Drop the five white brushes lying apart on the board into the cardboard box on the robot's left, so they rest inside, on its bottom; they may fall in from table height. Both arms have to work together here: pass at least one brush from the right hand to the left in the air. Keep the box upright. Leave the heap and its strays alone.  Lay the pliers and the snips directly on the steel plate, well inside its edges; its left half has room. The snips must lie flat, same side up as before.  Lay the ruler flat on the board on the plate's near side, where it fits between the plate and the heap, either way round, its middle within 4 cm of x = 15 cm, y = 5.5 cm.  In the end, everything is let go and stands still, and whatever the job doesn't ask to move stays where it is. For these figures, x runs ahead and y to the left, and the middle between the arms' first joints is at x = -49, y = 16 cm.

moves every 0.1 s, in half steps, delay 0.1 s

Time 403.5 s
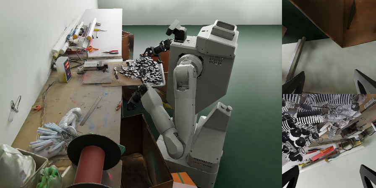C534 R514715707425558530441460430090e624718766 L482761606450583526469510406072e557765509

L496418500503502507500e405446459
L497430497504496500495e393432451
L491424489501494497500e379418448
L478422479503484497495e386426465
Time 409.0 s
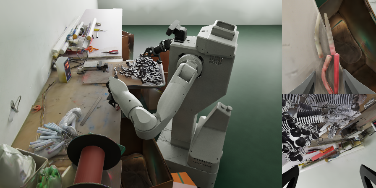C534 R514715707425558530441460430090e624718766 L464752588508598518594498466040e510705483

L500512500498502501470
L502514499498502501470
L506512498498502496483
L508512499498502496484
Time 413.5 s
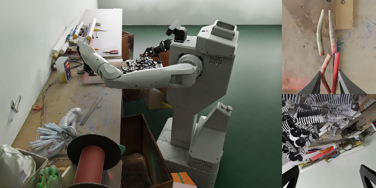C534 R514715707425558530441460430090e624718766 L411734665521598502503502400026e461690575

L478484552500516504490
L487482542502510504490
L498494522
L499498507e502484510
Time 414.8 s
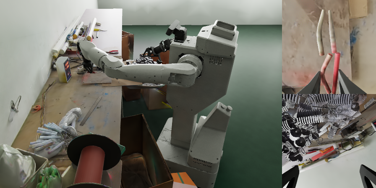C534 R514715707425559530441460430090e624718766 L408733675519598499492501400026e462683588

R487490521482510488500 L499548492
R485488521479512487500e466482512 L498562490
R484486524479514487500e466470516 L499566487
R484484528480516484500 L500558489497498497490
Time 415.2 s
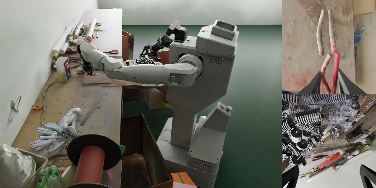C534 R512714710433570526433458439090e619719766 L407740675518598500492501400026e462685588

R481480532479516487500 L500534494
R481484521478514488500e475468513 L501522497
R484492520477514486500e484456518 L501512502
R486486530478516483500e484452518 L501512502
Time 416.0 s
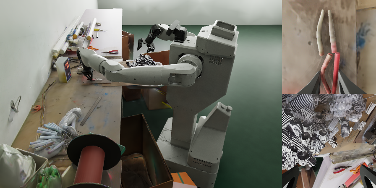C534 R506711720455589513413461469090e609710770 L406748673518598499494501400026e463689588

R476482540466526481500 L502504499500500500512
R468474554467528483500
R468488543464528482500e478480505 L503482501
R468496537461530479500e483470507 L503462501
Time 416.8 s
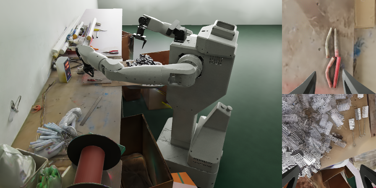C534 R495709736478595478404483522090e601704772 L411738674532595504504503400039e462687588

R453500559468540491500 L537470517506466463500
R449496565470544495500 L539472521506466463500
R444510564472546496500 L537478517506464463500
R444520562475546497500e492494501 L541486515506462463500
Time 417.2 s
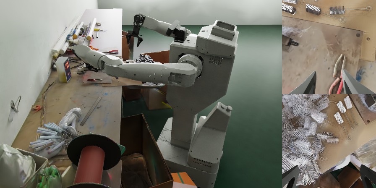C534 R485709748475590464415497552090e598703772 L420731679554582519528504404039e462682587

R443528561481548501500e498494501 L543494510504458468500
R447524570488552503500 L544500508501454471500
R448512569495550509500 L549502508500452480495e498540406
R453530554496544506500 L550504512498450486495e501546404
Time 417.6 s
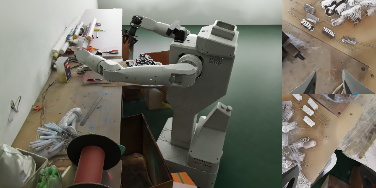C534 R475713759463585464435503576090e597704771 L427729683561570537553498415039e461684578

R465540530495532504500 L555520507493450494500
R475526530499528503500 L554534506488450498500
R480486541503526507500e520428516 L555528507487452505500
R480474545504526509500e516436513 L553524508484454509500e510532450
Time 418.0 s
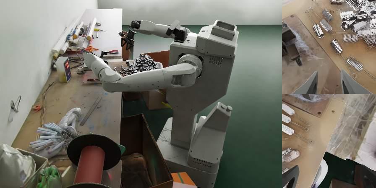C534 R467724764454584470453505588090e597702772 L437731688545569556581494442034e461690561

R478488542500526506500e510448509 L552522511483458511500e510536468
R479500537500524504500e505460507 L550528512485458511500
R477500533502524506500 L547536504486468508500
R479494528502520506500 L542530502489478505500
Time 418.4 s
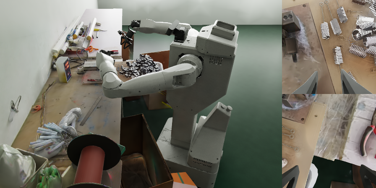C534 R463723772446582480468502595090e599692774 L446735692516579560597499475034e463696554

R478492526500518506500 L522518502493484503500e499494503
R477502529500520504500 L514508503496490502500e494476502
R471518534500526504495 L505494502
R464526534500530504495 L500486504
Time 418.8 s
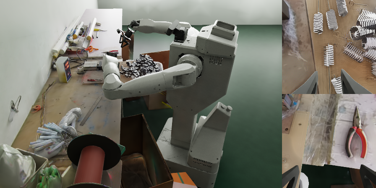C534 R458722779440580490484500599088e598691774 L451740692508582557599500486034e463697554

R461528536499532507500 L501494502e494464500
R461530536498532505500 Le494456500
R472528527499524503500 L497494499
R480526515498514501500e482492499 L495484504
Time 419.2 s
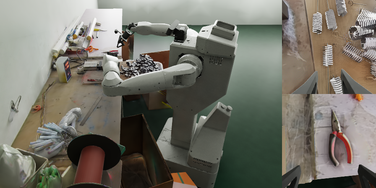C534 R451726787437577505507499600084e593694773 L451740692508582557599500486034e462693554

R491512504498506501500e494484500
R495492504 L503510497e498478501
R493476509 L503510497e498482501
R498488505
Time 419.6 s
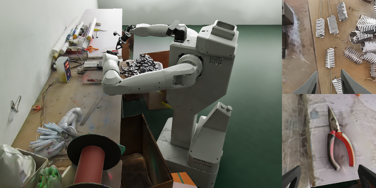C534 R449730787437577507511500599084e591693773 L451739692508582557599500486034e462691554

L497492503
L498496501
hold
hold
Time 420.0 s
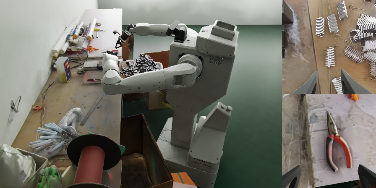C534 R448728788436577507511500599084e591693773 L451738692508582557599500486034e462690554

L502504499
hold
hold
hold
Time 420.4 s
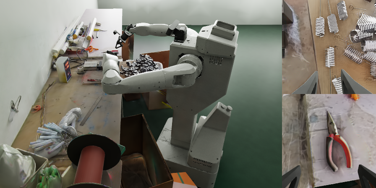C534 R449728788436577507511500599084e591693773 L451738693508582557599500486034e462690554

hold
R493502505500496500500 L500512504
R486502508500490500500 L501524508498498501500
R477504518502484499500 L504540514
R466496518501478502500 L506552519499496498500
R455504521502474504500e449470493 L511552521
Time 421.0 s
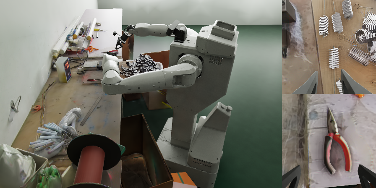C534 R447732790437578501502501600084e588692772 L449741694505582558599502489034e462691555

R452518526502472504500e439474489 L510546520
R465532519503480501500 L507530517
R476538510503494501500 L504518516e499500518
R491542493 L503510512e497494514
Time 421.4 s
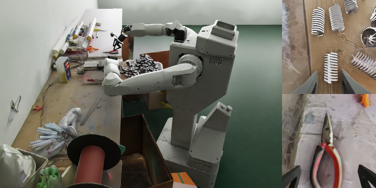C534 R440737795436576492488500599084e580690771 L451750697506582557599500489034e462696558

R500500500500500500500 L500500500
R500500500 L500500500
R496492500 L505498502
R496494500 L503502503
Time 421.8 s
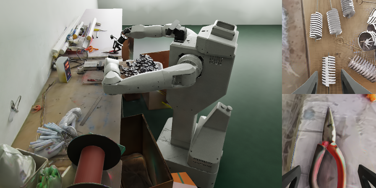C534 R440741794437577492487500599084e579691770 L452749698506581558599500489034e462694559

R497496499
R497496499
R498510496 L499500503499500498477
R500524494500496500500 L500500506500500500477
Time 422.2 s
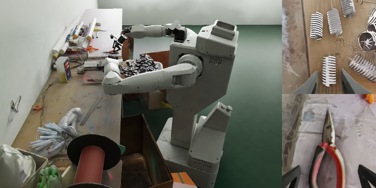C534 R440741795436576492488500599084e579691770 L452749698506581558599500489028e462694559

R498528496 L500500506500500500488
R500532496 L504500505500502500494
R501526497 L503484492500502500494
R500518500 L502466478502500499494
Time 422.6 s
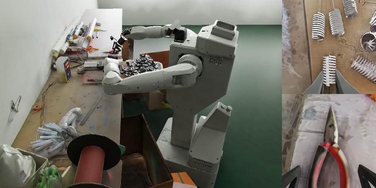C534 R439744793436576491486500599084e579692770 L451750698506581558599500489017e462694558

R500514500 L507448449500502500504
R500514500 L504432425500504500500
R500518500 L507438408500506500500
R500518500 L517450404501508502500
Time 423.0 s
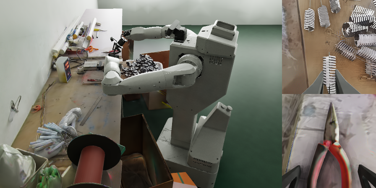C534 R439746793436576490486500599084e578693770 L455743691509582557599499486017e462691552

R500516500499500498460 L524464408501510502500
R501518497501500497460 L527470413500510500500
R501518502503502497471 L526478416500510500500
R504516505503502497482 L525480418501510502500
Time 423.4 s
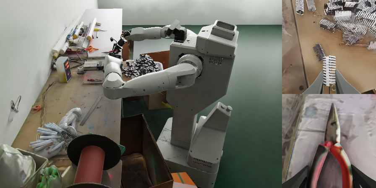C534 R439747793435575489485502599059e578694770 L460734671513582556598499478017e467684533

R504496505503502497482 L522484417501510502500e536504420
R504474505504502498482 L523486419503508501500e539512421
R510442483 L524500417502508499500
R514412462 L527512413499510498500
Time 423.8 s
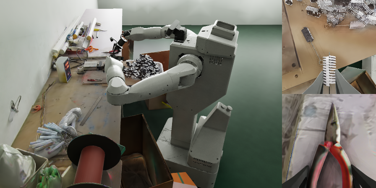C534 R440746792437577491487501599059e579693770 L465730656516581556596502471017e473683518

R518392428499500503490 L523512415499508498500
R518386408500502504490 L524508417500508500500e554518426
R516412387500502504490 L523510415501510502500e558524426
R512436378 L527522413502510499500
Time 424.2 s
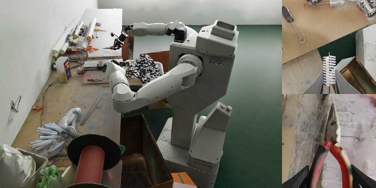C534 R443728778437577493489500599059e585689772 L470732640520582554593501464017e482684504

R498460369500500500490 L531538407498508496500
R486476363 L526530411499508498500
R475490357500500500490 L525524414500510500500
R469496353e444490486 L523524415500510500500e572512440
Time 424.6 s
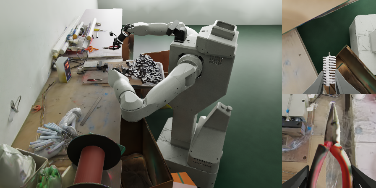C534 R443720755436577496493499600059e584689772 L476738623525582552590500456017e494687491

R465500352498498501490e435482484 L525528414500508500500e576510443
R461492358501500502490 L532536405499510498500e581504440
R453482359500500506490 L538542398498512496500e588494440
R454500357500500504490 L530536399498508496500
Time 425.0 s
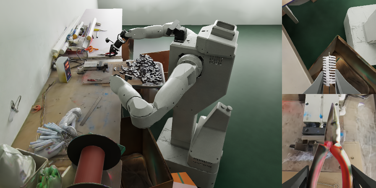C534 R437723728437578497495500600059e572689768 L480742607528582550586501449017e507687481

R458526362e415494462 L526528411500508500500
R459540363500500500490e413492456 L528526415500510500500
R463538385 L521520435500508500500
R459520400 L516518450
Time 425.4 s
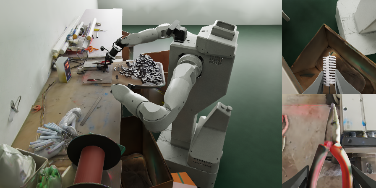C534 R430731702438578497496500600059e557689761 L485748590532582548583501444017e521685473

R466514429 L507508475
R479518455501502502490 L505502491
R487514473e479492485 L504500500
R491508484e485488491 L504502500
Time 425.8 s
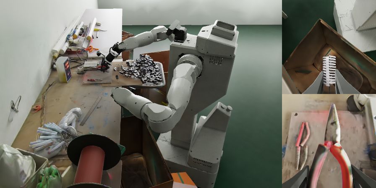C534 R425734689436577497496500600059e547691755 L486749585531582548583501444017e527684470

R493492494 L504502500
R490478498 L504500500
R492482501
R494488500
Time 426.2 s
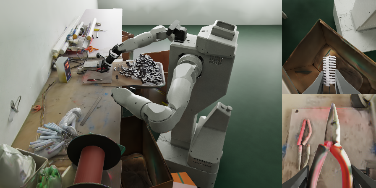C534 R425736687437578497496500600059e545690754 L486749586532582548583501444017e527684470

R494490502
R494490502
R496492502
R498496501
hold
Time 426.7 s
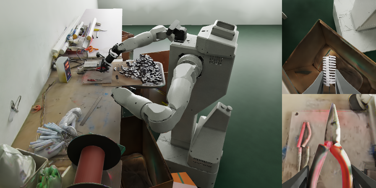C534 R424735688436577498496500600059e545690754 L486749586532582548582501443017e527684470

hold
hold
R500512500 L500502500500502500521
R501524502 L500502500500502500521
R504544505 L498500501500500500515
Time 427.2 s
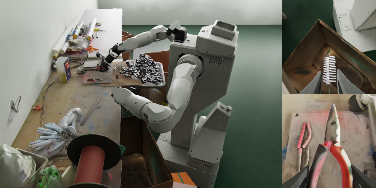C534 R424735688436577498496500600059e545690754 L486749585532582548582501443029e527684470

R507560506499502498490
R506560504
R505552502
R503532501
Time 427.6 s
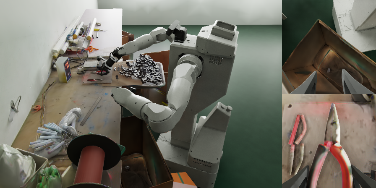C534 R424744688436577498497500600059e546694754 L486749586532582548582501443037e527684470

R500516500e503522497
R500512500e503522497 L494490516500494500500
R502518499 L488482533500490500500
R504526500 L479466565500482500500
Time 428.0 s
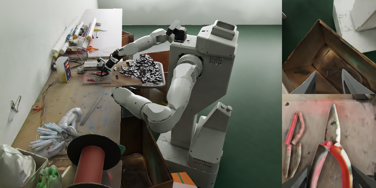C534 R424746688435576498497500600059e546697753 L486749587532582548584500445037e525684471

R503522501 L472450589501478502500
R502514499499500498514 L469442608501476502500
R504512498499500498512 L469444613501474502500
R504510498499500498510 L470454610501474502500
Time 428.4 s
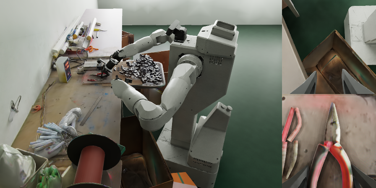C534 R424748689436576498497500600065e547698753 L480740604522582553592499462037e513686477

R503510497 L472462605500476500500
R504490498 L475472597500478500500e423530564
R504472498 L474480593500478500500e428536567
R508444508503486503493 L474492595499474498500e428538573
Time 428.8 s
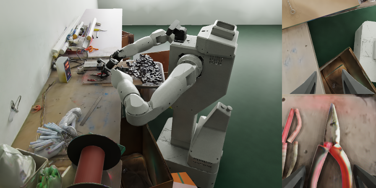C534 R424748689435576498497500600070e547698753 L475733622513582556597501476037e499688487

R510418518508474510493 L478508594498476494500e428536577
R513420538512466514493 L485506595501482497500
R516438550512460514500 L482500588502484499500
R521458552514458514500 L480504582500482500496e441472572
